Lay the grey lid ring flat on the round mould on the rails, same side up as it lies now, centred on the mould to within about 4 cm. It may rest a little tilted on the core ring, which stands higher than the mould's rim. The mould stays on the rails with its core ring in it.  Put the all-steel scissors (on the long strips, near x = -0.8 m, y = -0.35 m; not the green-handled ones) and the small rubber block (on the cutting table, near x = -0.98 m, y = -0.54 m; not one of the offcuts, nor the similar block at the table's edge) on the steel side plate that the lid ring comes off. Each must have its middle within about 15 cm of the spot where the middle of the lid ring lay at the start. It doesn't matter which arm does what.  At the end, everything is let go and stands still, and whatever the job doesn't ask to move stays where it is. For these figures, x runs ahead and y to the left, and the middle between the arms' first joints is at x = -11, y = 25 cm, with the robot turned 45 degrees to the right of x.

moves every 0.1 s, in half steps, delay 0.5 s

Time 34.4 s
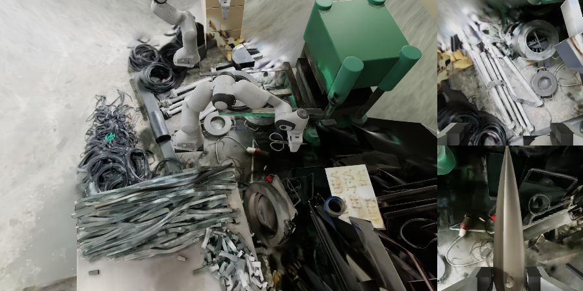C563 R619895465496599491505491401027e513794486 L517866720500600500506500400069e407788679

R472484736504452500490e503520567
R425478820508436501490e493524590
R441484721504454500490e495518564
R388478792508440501490e483522585
R417482701504458500490e488518559
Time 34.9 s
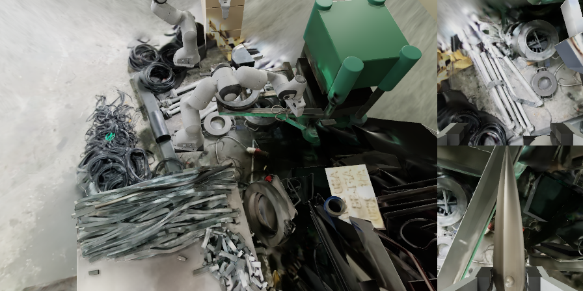C563 R624893525500600493542494410027e516797501 L517866720500600500506500400069e407788679

R365474758508446501490e476522578
R404480675504460500490e485516553
R353474720508450501490e473520568
R313470736508444503490e464522575
R353474680506456503490e472518559
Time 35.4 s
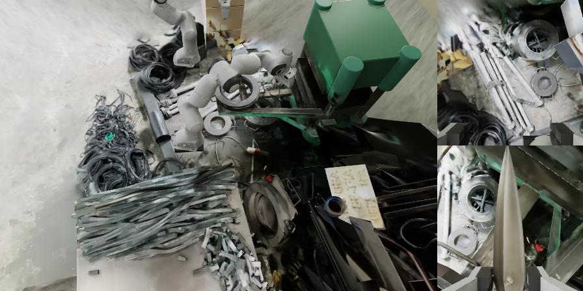C563 R609890579502600499571498429027e514800516 L517866720500600500506500400069e407788679

R337472674506456503490e466518559
R346474647506460503490e467518551
R360476626508464503490e471516543
R394480592506472501490e479514532
R445486551502482500490e490510519
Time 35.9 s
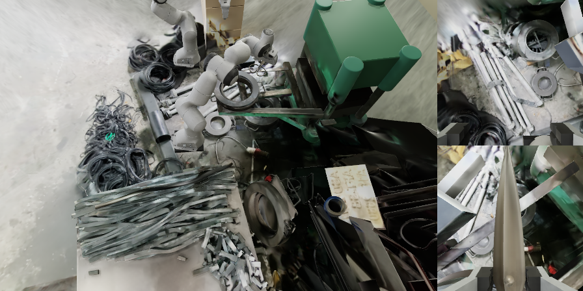C563 R580887622500600505589502454027e508803529 L517866720500600500506500400069e407788679

R484490520500490500490
R506492505
R508492503
R506492503
R502492502
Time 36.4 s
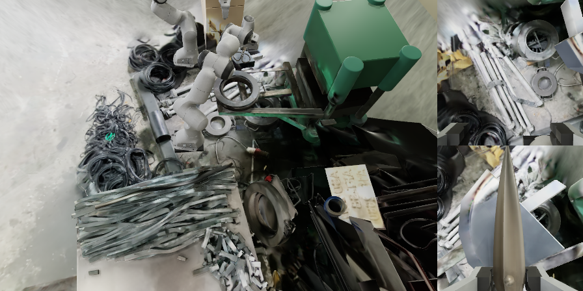C563 R551883648497600509597505474027e502805538 L517866720500600500506500400069e407788679

R498494502
R496496502
R496498502
hold
hold
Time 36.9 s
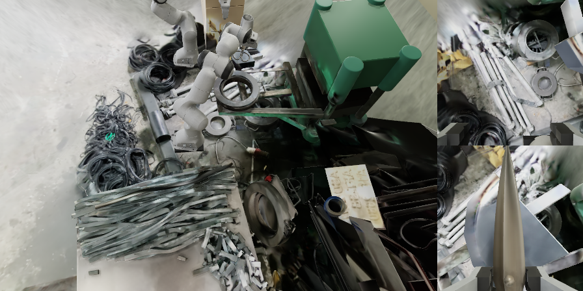C563 R551883649497600508597505477027e502806539 L517866720500600500506500400069e407788679

hold
hold
hold
hold
hold
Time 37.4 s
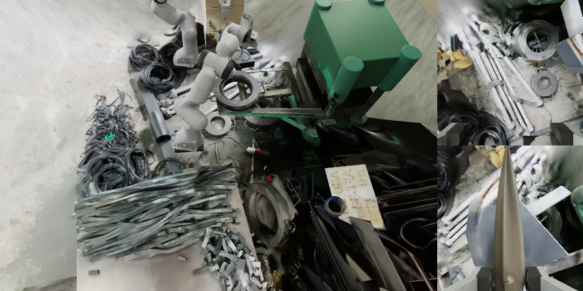C563 R551882650497600508597505478027e502807539 L517866720500600500506500400069e407788679

R492514515
R487526529
R479544550
R473556568
R473554570
R475560566
R482562558502506498490
R492560541502506496490
R499558530502506496490
R504546521503506494490
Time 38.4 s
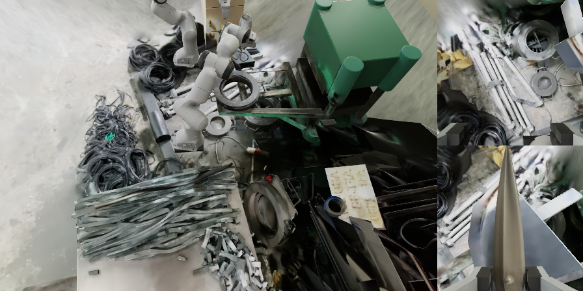C563 R548887655495600508598506480027e503811543 L517866720500600500506500400069e407788679

R505536515503506494490
R503520514503506494490
R501510510503506494490
R501508510501506494516
R499508510501506494516
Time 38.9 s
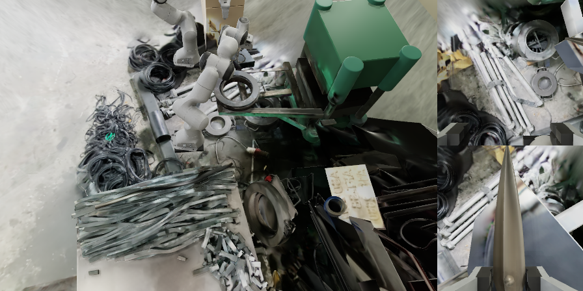C563 R544899661494600508598507480027e503820549 L517866720500600500506500400069e407788679

R499508510501506494513
R499510508500504496500
R497510508
R499508506
R500506504
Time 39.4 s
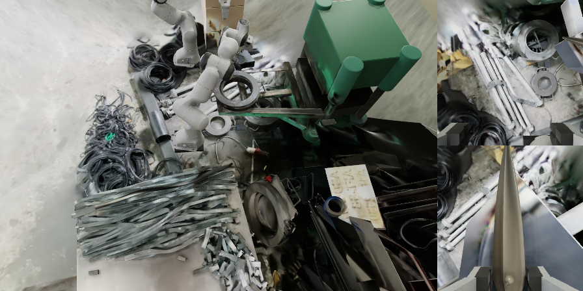C563 R545901662494599508598507480036e504822550 L517866720500600500506500400069e407788679

hold
R502472500500500500536
R502446500500500500536
R508416481500500500521
R510396457
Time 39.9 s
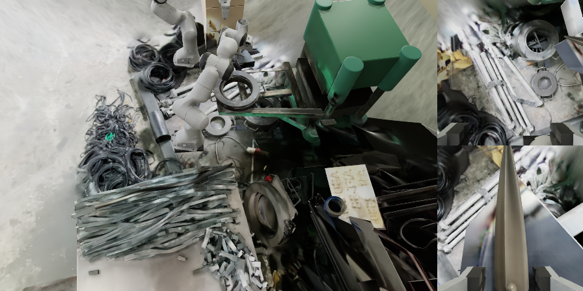C563 R545902663496600508597505478041e503822551 L517866720500600500506500400069e407788679

R517408427
R522430402495500506500
R522456386495498508500
R519472375495496508500
R515478377495494508500
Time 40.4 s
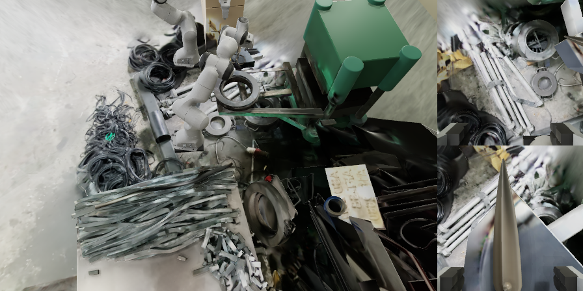C563 R546897665498599511597504477077e503821550 L517866720500600500506500400069e407788679

R510476378497492506500
R508474380499492506500
R506474382499492506500
R506474382502494504500
R506474382502494504500
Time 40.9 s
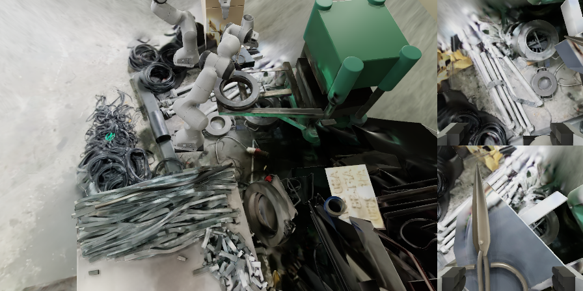C563 R555886652499600510597503474075e503811542 L517866720500600500506500400069e407788679

R506476382502494504500
R504476384500492504500
R504476384500492504500
R504476386502494504500
R503478394502494504500
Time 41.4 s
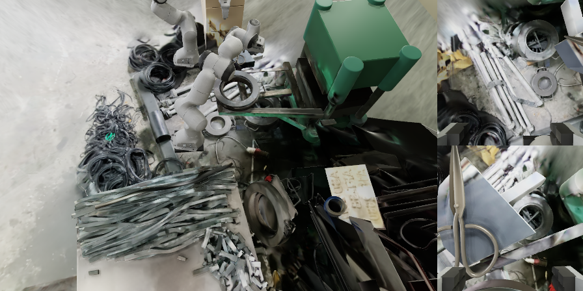C563 R563882636499600509597503475075e503801532 L517866720500600500506500400069e407788679

R495484413502494504500
R492488423502494502500
R487492432502494502500
R486494438502494502500
R486494442500494504500
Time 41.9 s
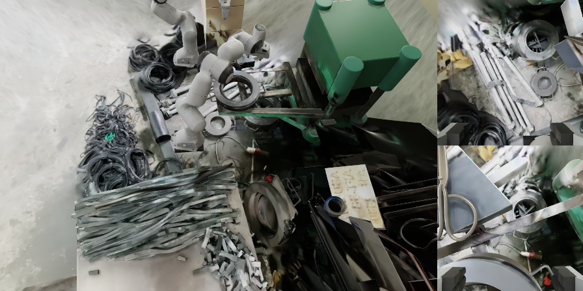C563 R570878619498600509597504475075e501794523 L517866720500600500506500400069e407788679

R485494448500494504500
R485494452502494504500
R483494454502494504500
R482494456502494504500
R482496456500494504500
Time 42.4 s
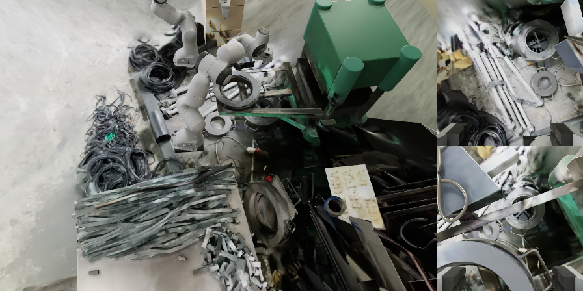C563 R573875609498600509597504475075e499790518 L517866720500600500506500400069e407788679

R482496458500494504500
R480498464500494504500
R477498469500494504500
R475498473500496504500
R474500475500496504500
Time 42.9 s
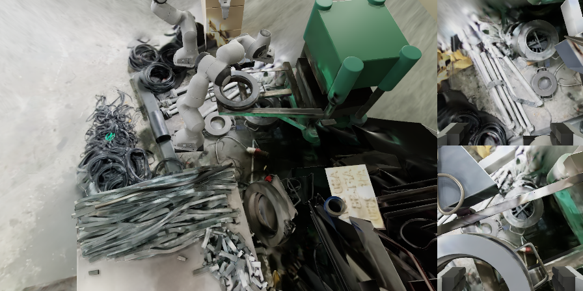C563 R575874605498600509597504475075e498789516 L517866720500600500506500400069e407788679

R474500475500496504500
R474500475500496504500
R478500476
R482500482
R489502489
R494502497
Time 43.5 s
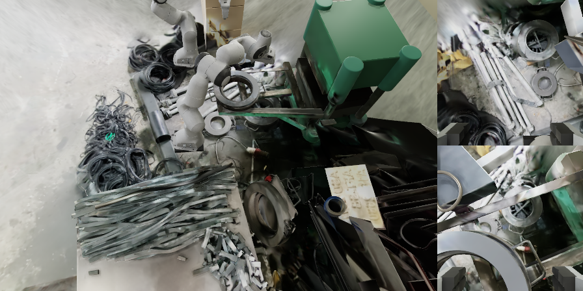C563 R576874603498600509597504476075e497789515 L517866720500600500506500400069e407788679

R498504502
R501502506
R503502506
R504502504
R506502505
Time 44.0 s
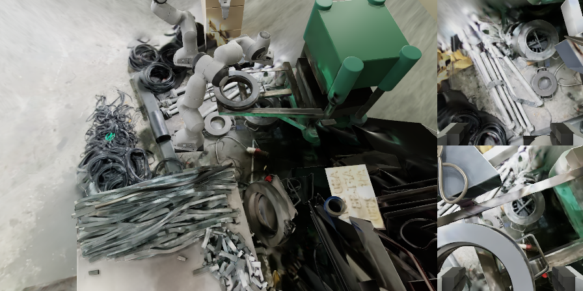C563 R573874599497600508597505477075e495787513 L517866720500600500506500400069e407788679

R506502505
R506502505
R504502504
R504502504
R515504495502502500500e508504501
R543510470502512502500e517506496
R588520427504528504500e531510487
R640532370506546505500e547516475
R685544306505566507500e564522462
R642536348503552506500e551520471
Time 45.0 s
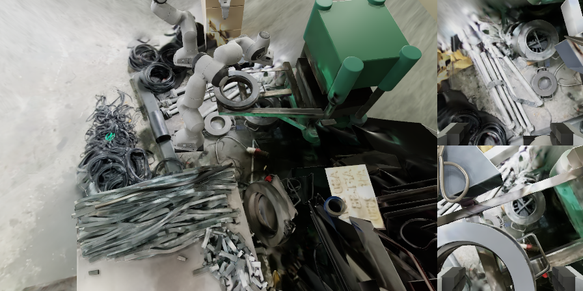C563 R573874599497600509597505477075e495787512 L517866720500600500506500400069e407788679

R653542307503564506500e558524462
R660550253505578507500e564530446
R620538305504562504500e549524457
R630548228506578505500e557530437
R585534320504556504500e540522458
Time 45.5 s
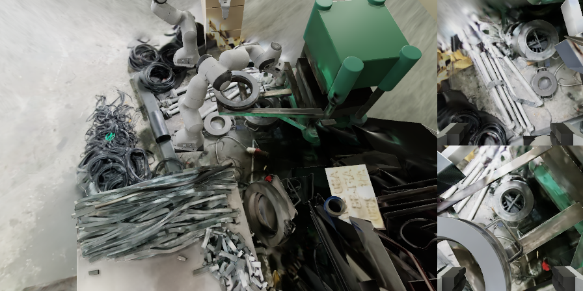C563 R592878578497599512590508456075e500788508 L517866720500600500506500400069e407788679

R588546230504576504500e547530434
R560532309502556502500e535524455
R555548198502580502500e540532424
R537536281502560502500e530526445
R514550172502582502500e531534413
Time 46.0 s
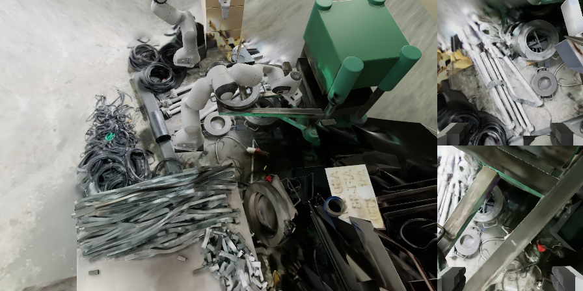C563 R618887532500599516563513423075e510792497 L517866720500600500506500400069e407788679

R506536265500560502500e522528438
R464550163500584502500e520536408
R472536264500562502500e515530435
R416548166498584502500e508538404
R438534264498562502500e507530432
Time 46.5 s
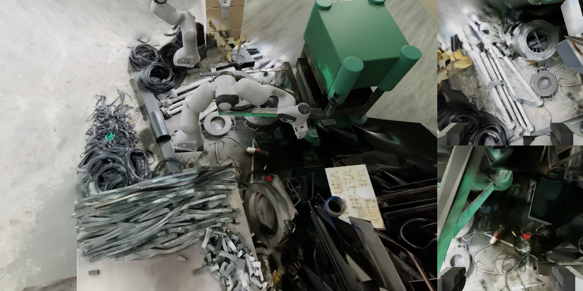C563 R627895481506598517525515404075e516796484 L517866720500600500506500400069e407788679

R366546177496584502500e494540403
R402532275496562502500e497530431
R324540200494582503500e482540406
R374528294496560502500e487530434
R290534235492580503500e469540410
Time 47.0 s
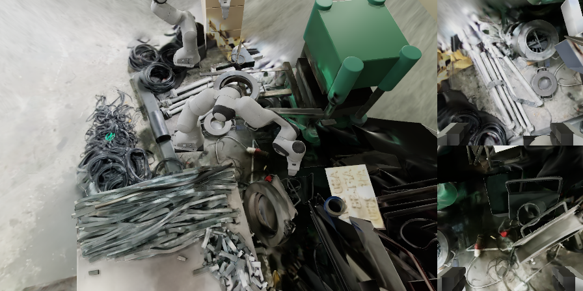C563 R617903423512598513480515403075e517801468 L517866720500600500506500400069e407788679

R352524318494558501500e480530438
R264528273492576503500e460538418
R335518344494556503500e474530443
R252522312491572505500e455538425
R328514372492552503500e471530449
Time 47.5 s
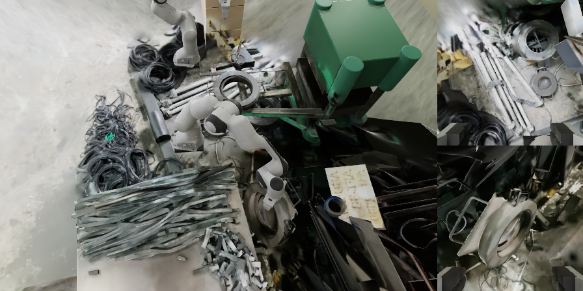C563 R587911370515599504439513422075e512806451 L517866720500600500506500400069e407788679

R252516354489566505500e452536437
R195516356487574507500e437540429
R264510391491558507500e451534447
R240510405491560507500e441536444
R250506424491558507500e443536452
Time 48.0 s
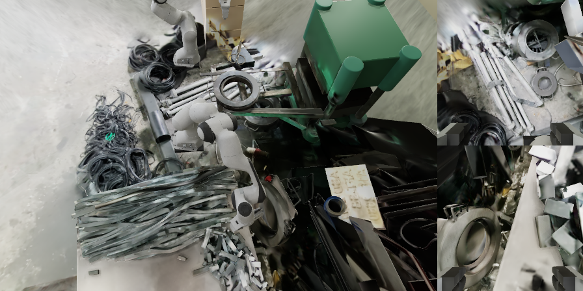C563 R543916334513599494412509454075e503810437 L517866720500600500506500400069e407788679

R253502439489558509500e444536456
R285500456491548509500e452532463
R356498469493534507500e468526475
R438496478495520506500e491518487
R494494479496510504500
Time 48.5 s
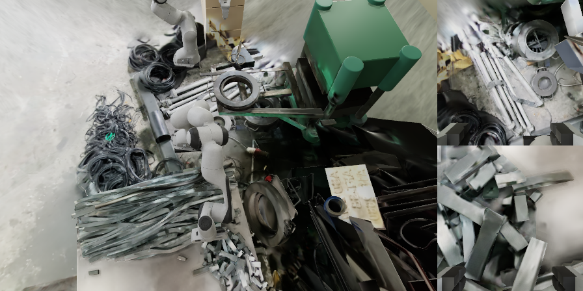C563 R489919313505599485400504491075e491815426 L517866720500600500506500400069e407788679

R518494482496506504500
R520494484498504504500
R515494487
R511494487
R507494491
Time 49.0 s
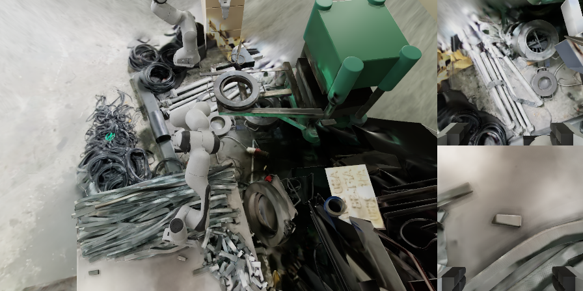C563 R453920308498598481401501515075e481818420 L517866720500600500506500400069e407788679

R503496494
R498498498
hold
R496500502
hold
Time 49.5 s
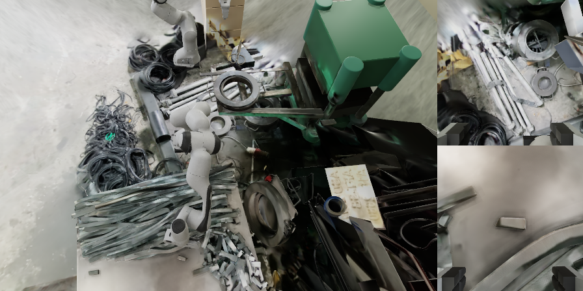C563 R456919306497598480401501517075e482819420 L517866720500600500506500400069e407788679

hold
hold
hold
R499522492504500498500
R497540486506502497500
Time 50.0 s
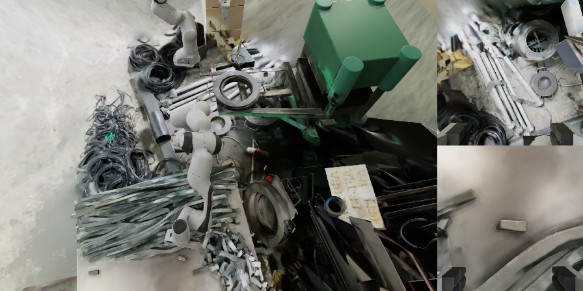C563 R456919306496598480402499517075e483820420 L517866720500600500506500400069e407788679

R494552479506502497500
R492550477506502497500
R494546475504502496500
R496538476505502494500
R498530478503502494500
R498526480503502494500
R498522482501502494500
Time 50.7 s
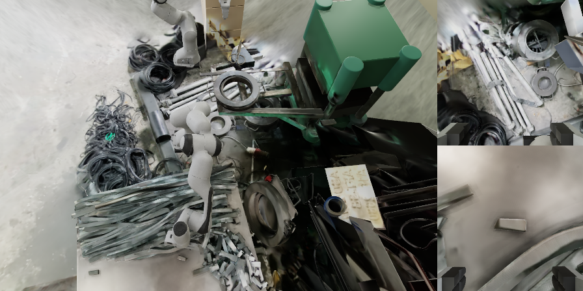C563 R455923305495598482402498518075e483823418 L517866720500600500506500400069e407788679

R500520484501502494500
R500520484503502494500
R500520484503500494500
R499514486501500494500
R497510488501500494500
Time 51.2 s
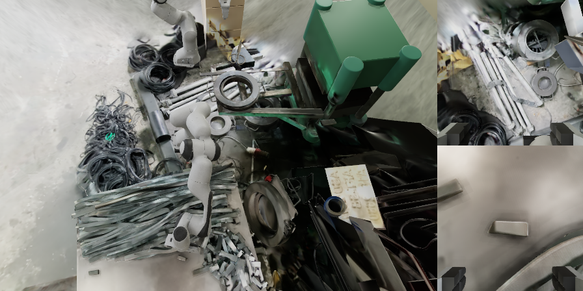C563 R455930302495599485402497519075e482830415 L517866720500600500506500400069e407788679

R499504492501502494500
R499502494501502494500
R499500494499502494500
R499500494499500494500
R498500496
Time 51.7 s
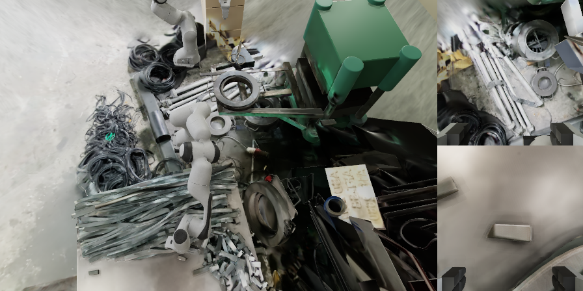C563 R454933301495599487402497519075e481834413 L517866720500600500506500400069e407788679

hold
hold
hold
hold
hold
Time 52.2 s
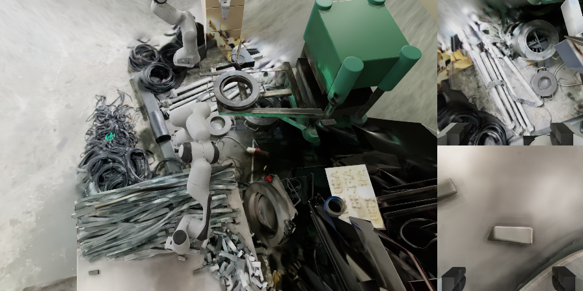C563 R454934300496599487402499519075e480835413 L517866720500600500506500400069e407788679

hold
hold
R495504485500494500500
R491512469500490500500
R490526465500490500500
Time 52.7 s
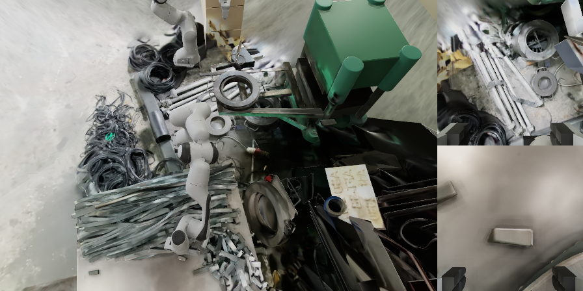C563 R454934300497599486402500520075e479835412 L517866720500600500506500400069e407788679

R488544465500492502500
R491556473
R494562477
R498558482
R498550482
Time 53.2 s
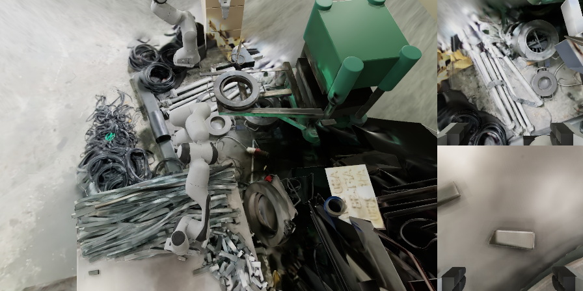C563 R454933298498599486401501517075e478837412 L517866720500600500506500400069e407788679

R498532484
R497518486
R499508488
R499504492
R499504494500502500495
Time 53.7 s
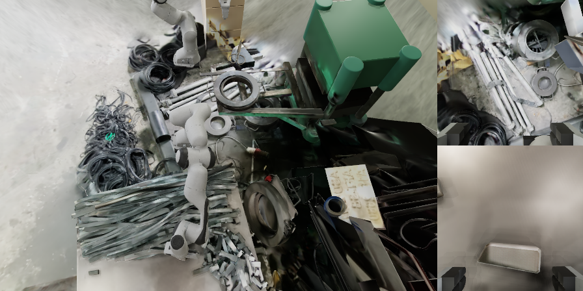C563 R453942295499599487401500514075e475845409 L517866720500600500506500400069e407788679

R498504498500502500495
R500504500500502500493
R500502502500502500493
R500502502502502500493
R500502502502502500493
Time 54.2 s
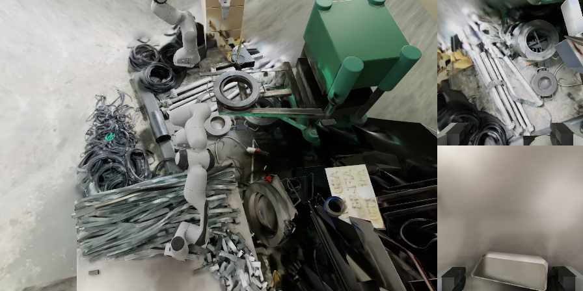C563 R453945294498599486401500513074e474849409 L517866720500600500506500400069e407788679

R500502502502500500495
R500502502500500500495
R500478504500500500506
R501454506
R507416513
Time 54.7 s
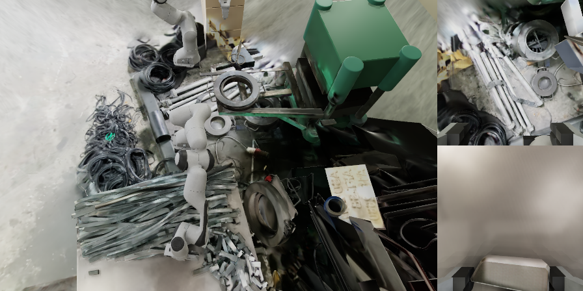C563 R453945293498599486401500514060e474850409 L517866720500600500506500400069e407788679

R514380524
R533362548
R551358574
R568368597
R577382616
R554418602
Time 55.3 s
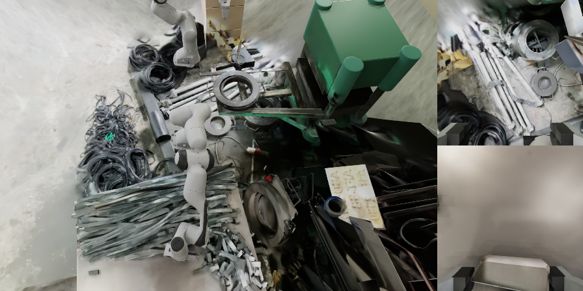C563 R453941292499599485401501514060e474847409 L517866720500600500506500400069e407788679

R550424604
R548424605
R531440586
R519458568
R503476551
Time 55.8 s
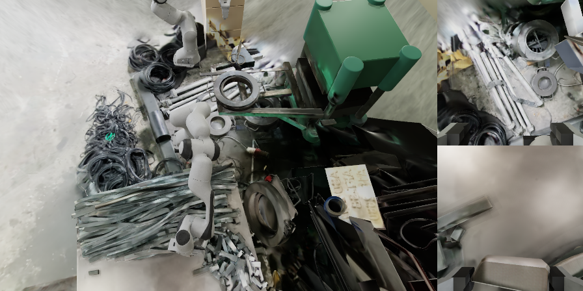C563 R464919298498599485401500513060e482828416 L517866720500600500506500400069e407788679

R492488537
R489494529
R493492525
R497494526
R497498526
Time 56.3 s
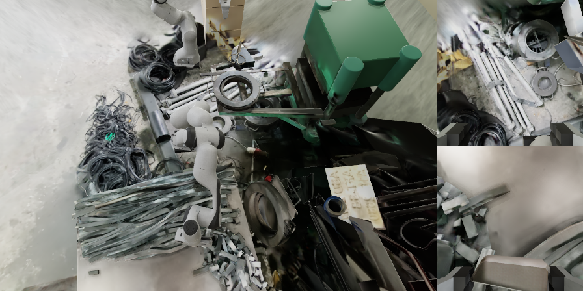C563 R472909308499599487401500513060e487815424 L517866720500600500506500400069e407788679

R496506520
R495508514
R493508505
R496506500
R498502496
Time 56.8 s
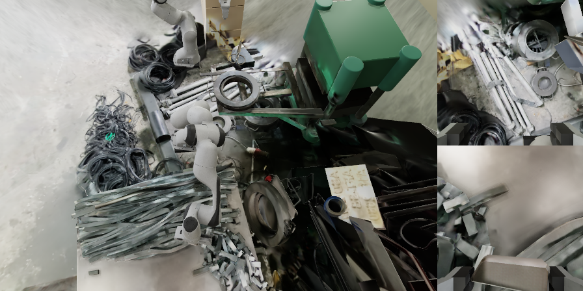C563 R472907310498599485401500514060e488812427 L517866720500600500506500400069e407788679

R501500494
R501500494
R501500494
R501500494
R501500494
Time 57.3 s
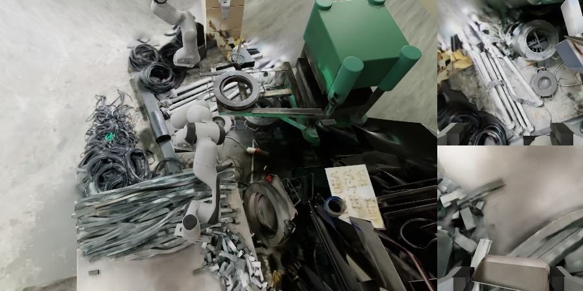C563 R471908313498599486401500515060e488810428 L517866720500600500506500400069e407788679

R501500494
R501500494
R501500494
R500502496
R498504496
R498504498
R498504498
R514504499502498500500e504504498
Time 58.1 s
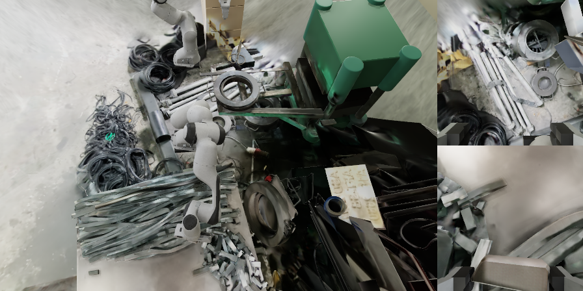C563 R471907313498599486401500514060e488810428 L517866720500600500506500400069e407788679

R560506504502492500500e518504504
R633506516504480498500e535500516
R721508537506468499500e557496530
R803508569508456497500e577492548
R735502562506470499500e560492540
R769498598508464497500e565486555
R807492646510454497500e567480571
R735488623508464497500e546480557
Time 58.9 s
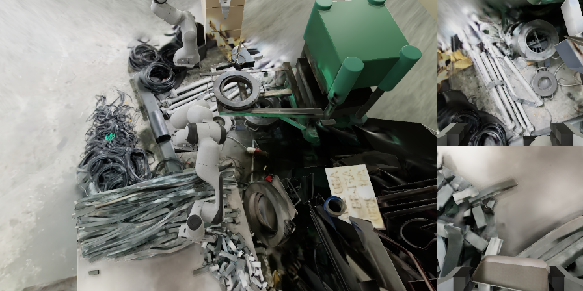C563 R481908313499599486400501508060e491810429 L517866720500600500506500400069e407788679

R789482684508456499500e558476580
R687480636506470499500e534478558
R746476710508456499500e544474581
R665478660508470501500e526476559
R727472754508454501500e537472590
